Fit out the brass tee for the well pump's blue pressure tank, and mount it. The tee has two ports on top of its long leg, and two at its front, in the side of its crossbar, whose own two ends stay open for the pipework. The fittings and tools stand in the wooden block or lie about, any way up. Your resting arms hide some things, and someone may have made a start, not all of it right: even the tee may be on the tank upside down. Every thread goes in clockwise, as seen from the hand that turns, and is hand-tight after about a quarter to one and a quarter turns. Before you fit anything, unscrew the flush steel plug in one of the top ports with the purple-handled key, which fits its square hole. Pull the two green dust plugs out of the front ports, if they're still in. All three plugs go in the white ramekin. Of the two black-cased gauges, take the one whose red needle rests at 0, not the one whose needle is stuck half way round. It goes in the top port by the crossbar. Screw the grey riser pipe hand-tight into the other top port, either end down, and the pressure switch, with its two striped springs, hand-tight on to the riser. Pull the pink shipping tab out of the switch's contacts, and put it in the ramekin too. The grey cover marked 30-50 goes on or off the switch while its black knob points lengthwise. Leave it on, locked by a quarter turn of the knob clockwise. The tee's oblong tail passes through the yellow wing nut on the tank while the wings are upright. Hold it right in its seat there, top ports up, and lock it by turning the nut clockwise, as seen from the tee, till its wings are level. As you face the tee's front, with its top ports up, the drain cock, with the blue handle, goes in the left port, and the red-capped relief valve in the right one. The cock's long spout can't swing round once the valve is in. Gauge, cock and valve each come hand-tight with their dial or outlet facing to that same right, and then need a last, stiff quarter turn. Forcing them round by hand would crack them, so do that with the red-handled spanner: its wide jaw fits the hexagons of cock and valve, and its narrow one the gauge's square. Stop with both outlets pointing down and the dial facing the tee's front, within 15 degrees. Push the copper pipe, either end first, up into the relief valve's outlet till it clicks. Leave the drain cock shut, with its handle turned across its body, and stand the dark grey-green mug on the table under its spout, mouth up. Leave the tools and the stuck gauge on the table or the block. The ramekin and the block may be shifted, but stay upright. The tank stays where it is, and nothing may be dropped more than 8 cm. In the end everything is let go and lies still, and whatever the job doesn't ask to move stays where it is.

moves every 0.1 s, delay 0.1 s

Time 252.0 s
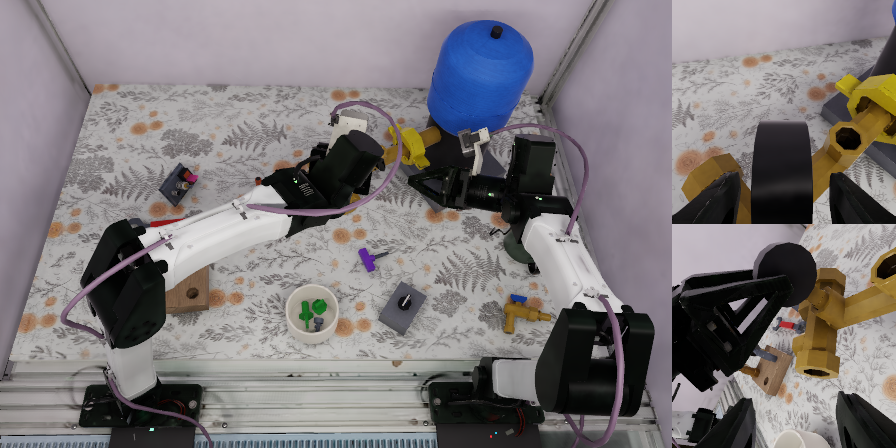C560 R537677374411527537543576549038 L509677391517550585598498481044

L501503500499501500460
L500502499499500500471
L500502499499500500479
L500502499499500500479
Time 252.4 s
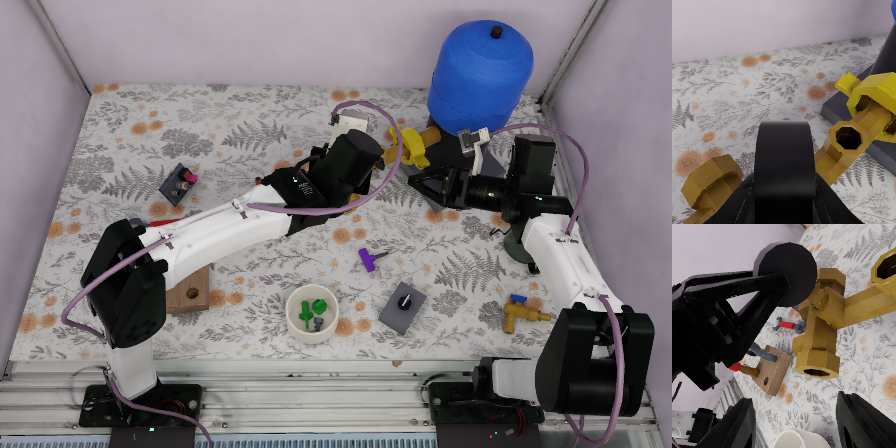C560 R537677374411527537543576549038 L509678392518550585598499480022

L500502499499500500479
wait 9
L505500499500503499490
L511500499500506498490
L513499498501513499490
L515499497501520499490
L514500495501528499490
L514502493501534499490
L514503491501537499490
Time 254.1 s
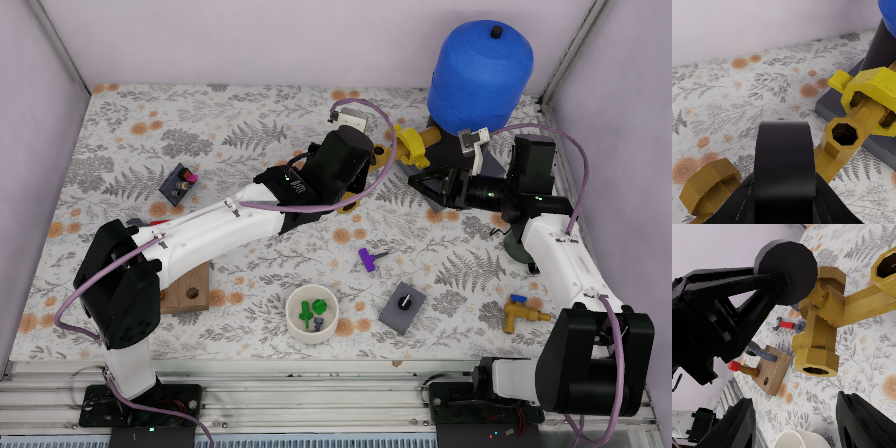C560 R537677374411527537543576549038 L509677392526550582595499470022

L513504490501538500490
L513505488502538501490
L512507486502539501490
L511508485502539502490
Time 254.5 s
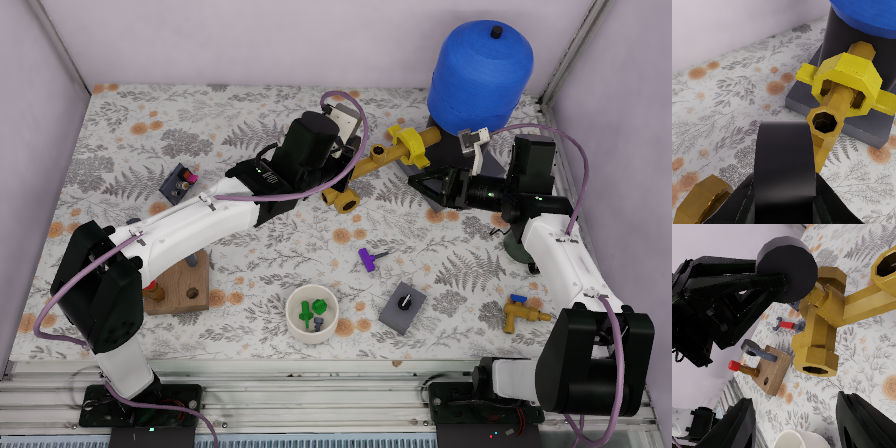C560 R537677374411527537543576549038 L509677393548551572584498446022

L510509483502539502490
L509510482502539502490
L507511482502538503490
L506512481501538503490
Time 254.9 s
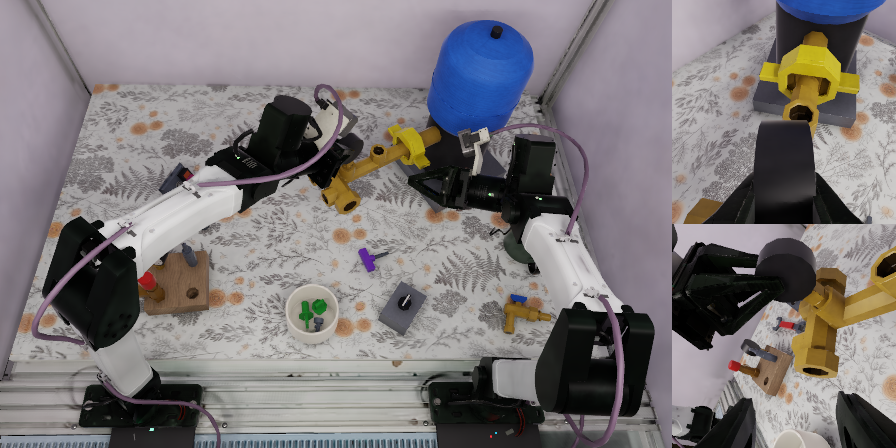C560 R537677374411527537543576549038 L509678393567550555565497424022

L504513481500537504490
L502514480498537504490
L501515479498537504490
L499517477497536504490
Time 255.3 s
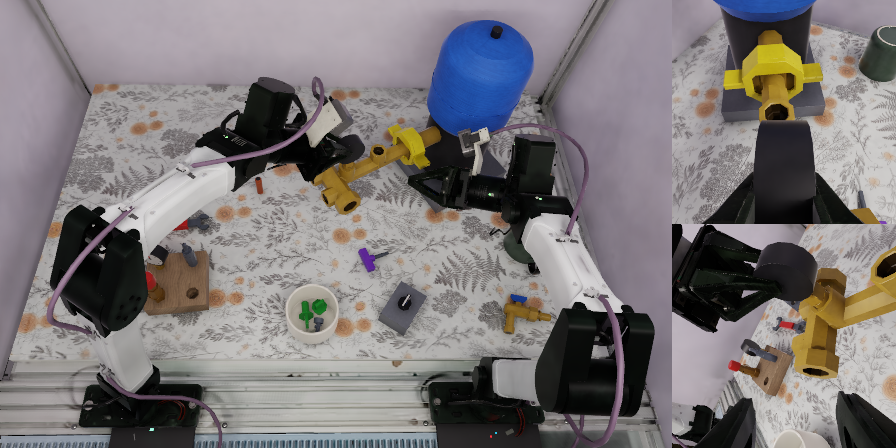C560 R537677374411527537543576549038 L509678393580550534540499408022

L497518475496536504490
L495518474494535505490
L493518473493535505490
L494515478494531504490
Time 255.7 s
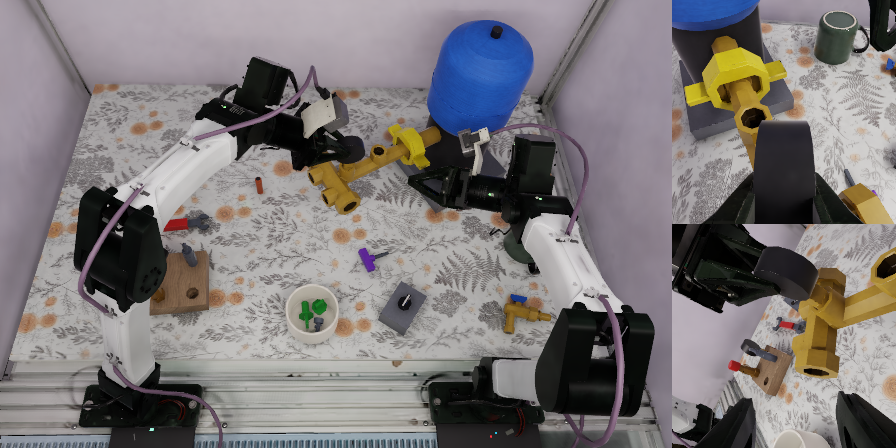C560 R537677374411527537543576549038 L510678393586550510512500401022

L495512482495527503490
L495511484495520503490
L497510487496514502490
L498509489498510502490
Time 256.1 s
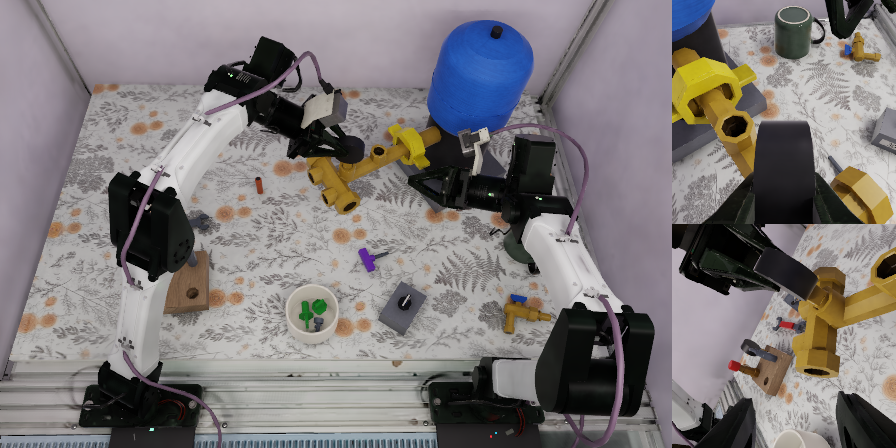C560 R537677374411527537543576549038 L510678393586550490489500401022

L499508492499507501490
L500506496500506500490
L500506498500505500490
L501505500500505499490
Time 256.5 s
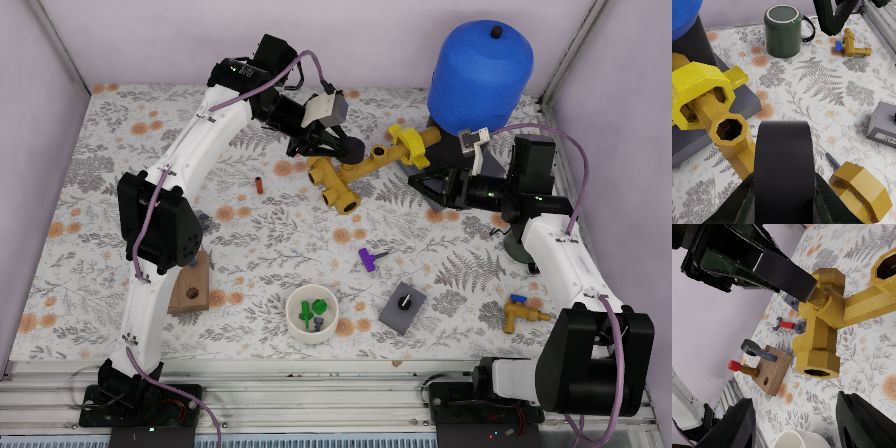C560 R537677374411527537543576549038 L510678393585550487484501401022

L501505500501504499490
L501505500501503499490
L501505500501503499490
L501505500
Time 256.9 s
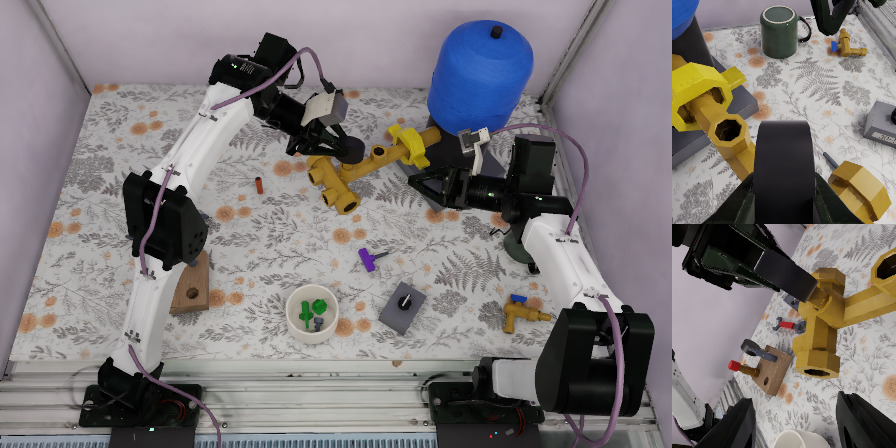C560 R537677374411527537543576549038 L510678393585550485482500402022

L501505499
L501505499
L501505499
L501505500
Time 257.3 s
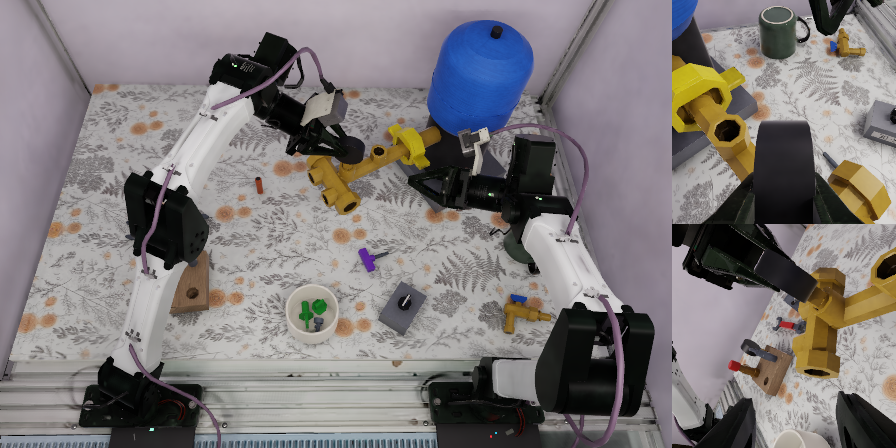C560 R537677374411527537543576549038 L510678393585550484481501402022

L501505500
L501505500
L501505500
L502504500
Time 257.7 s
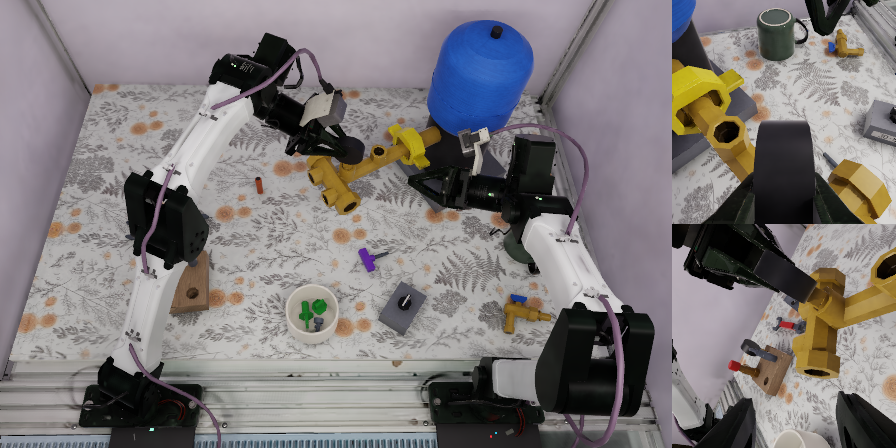C560 R537677374411527537543576549038 L510678393586549483480501402022

L501504501
L500504502
L500504502
L500504502
L500502501
L499500500500500500490
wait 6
L500500499500500500523
L500500499500500500523
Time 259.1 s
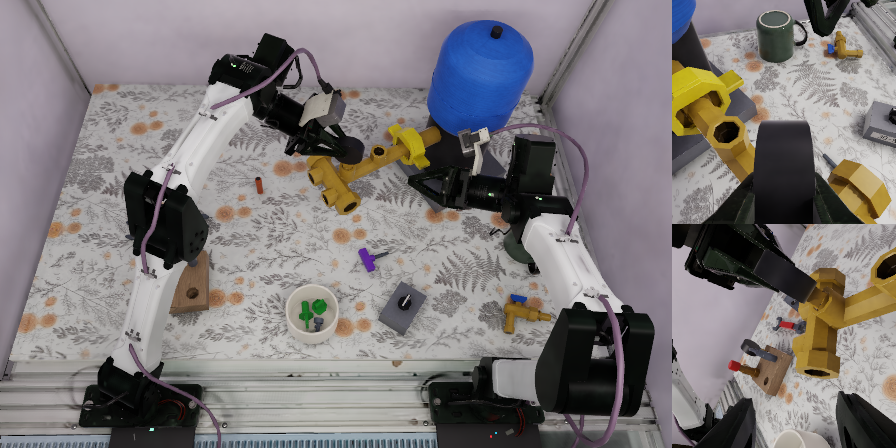C560 R537677374411527537543576549038 L510678393586548483480501402022

L500500499500500500522
L500493498
L500485496
L500484496
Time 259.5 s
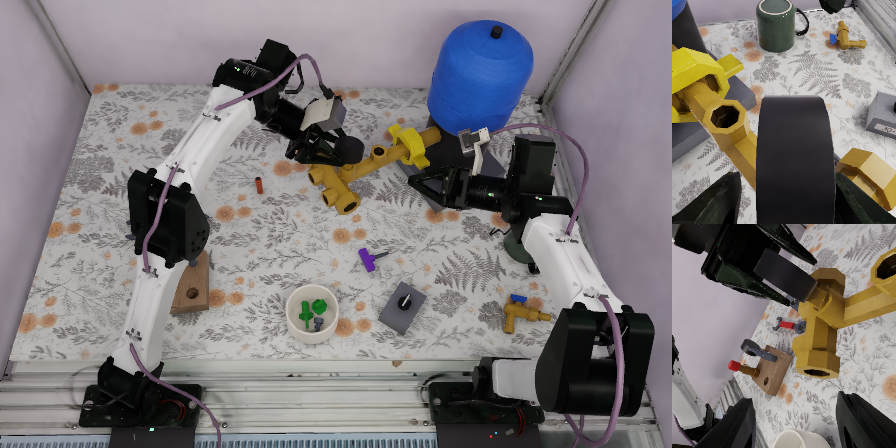C560 R537677374411527537543576549038 L510682394585550483480500402043

L500484496
L493485494500501498500
L486486492499502499500
L479486498501501498500
L476485506503500497500
L475486518506496496532
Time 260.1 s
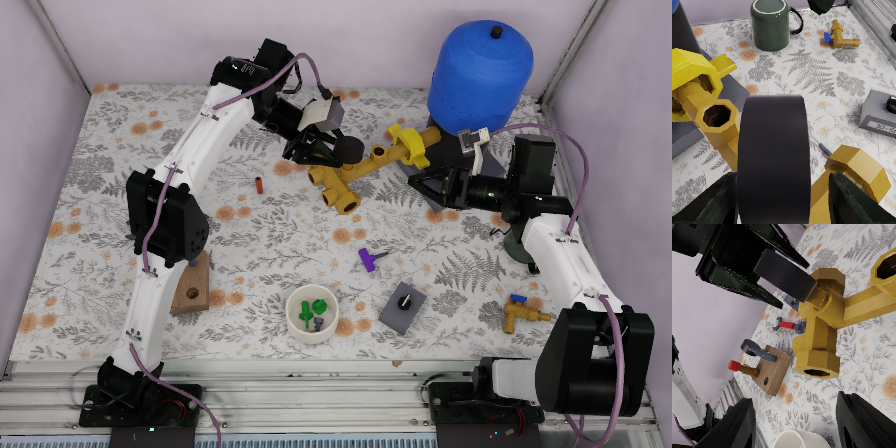C560 R537677374411527537543576549038 L508682393584551482479500402043

L478484525508493495532
L488486523507489495521
L496484518506486495500
L501479506504480496500
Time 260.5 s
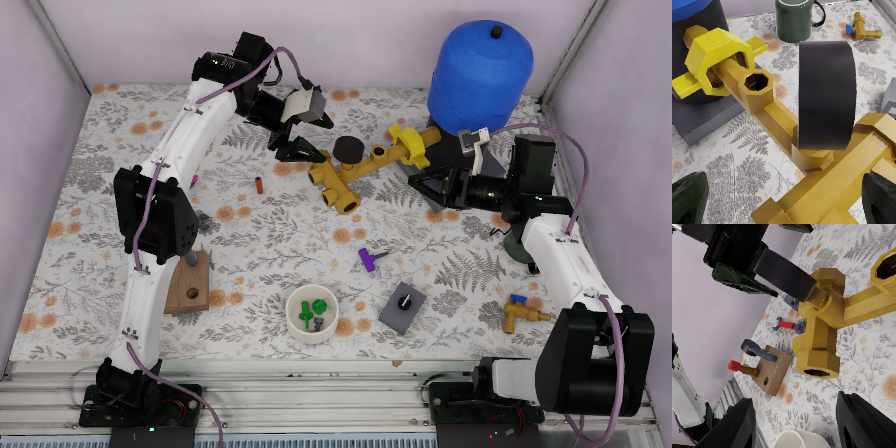C560 R537677374411527537543576549038 L501682399586550489486503401075

L502473502505476497500
L503474498504472498500
L505477498503470498500
L508483500502469498500
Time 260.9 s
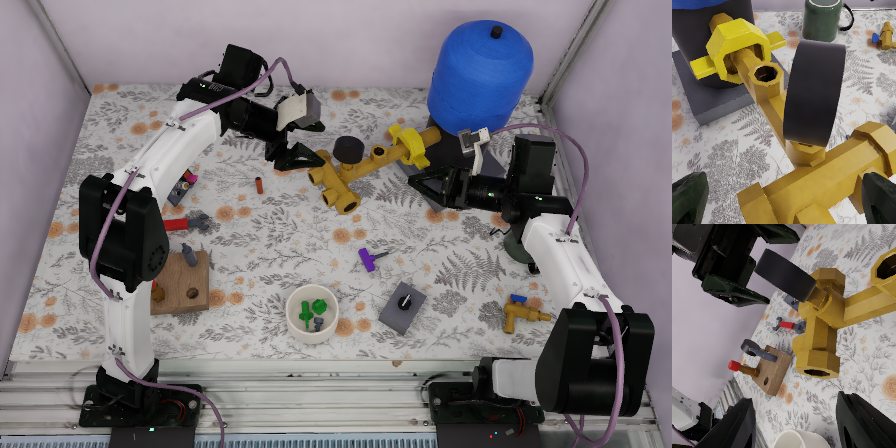C560 R537677374411527537543576549038 L499680396586550506506502400075

L507488503500467498500
L504489506501465498500
L502489507501464498500
L501487507502464498500
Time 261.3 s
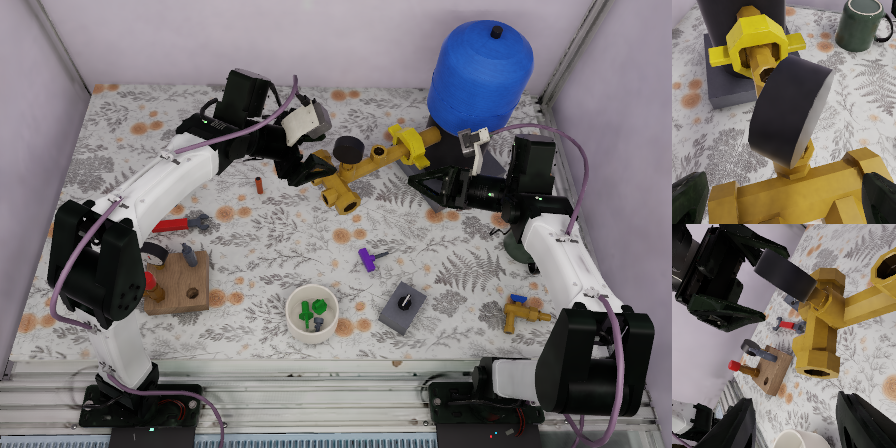C560 R537677374411527537543576549038 L501680391581553526531499405075

L500485507503464497500
L498486507503463497500
L496488506503463498500
L495488506503463498500
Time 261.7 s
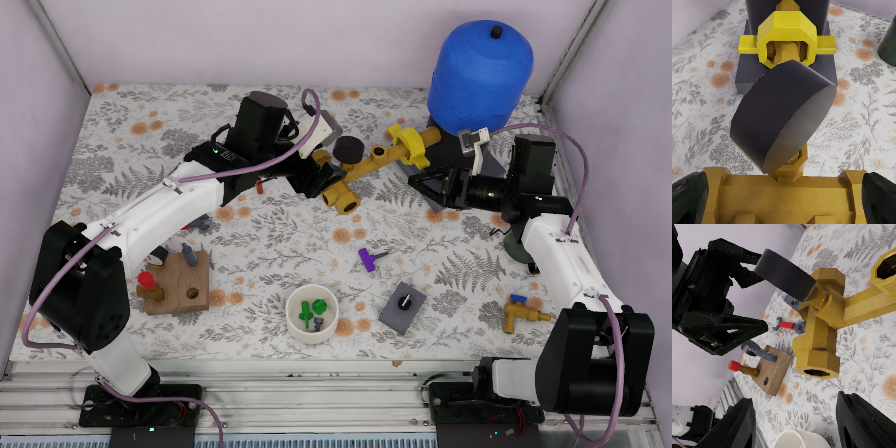C560 R537677374411527537543576549038 L503680388570555547556500417075

L494487505503463498500
L492489504503462498500
L490489503503462498500
L489490501503462498500
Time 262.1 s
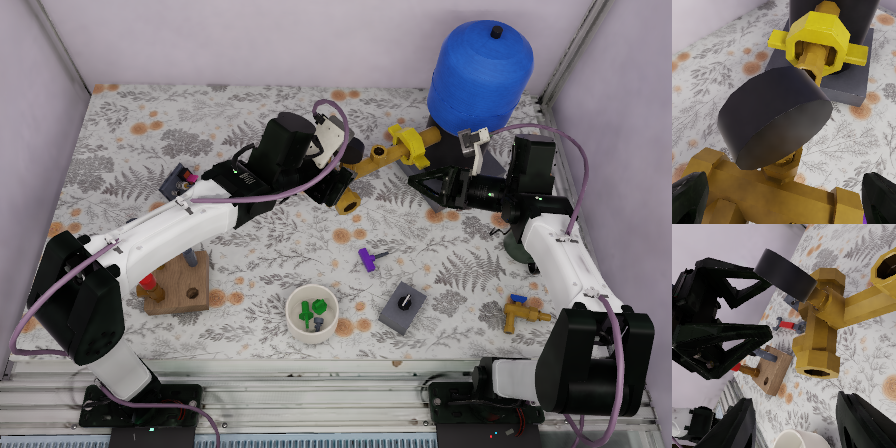C560 R537677374411527537543576549038 L505680386553556563576501435075

L489489500503463499500
L492486500504466499500
L496483503505470498500
L497489506504475498500
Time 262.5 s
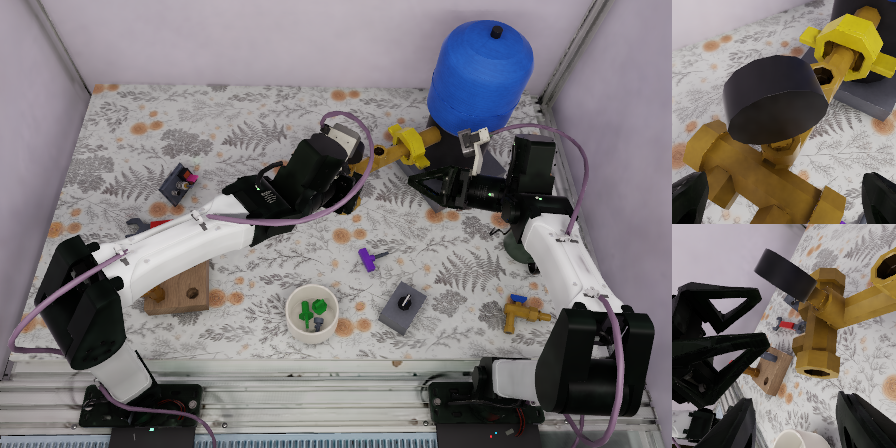C560 R537677374411527537543576549038 L506678382535556575590502457075

L496496506503480499500
L497497506503485500500
L500494505503488499500
L503491504504490499500
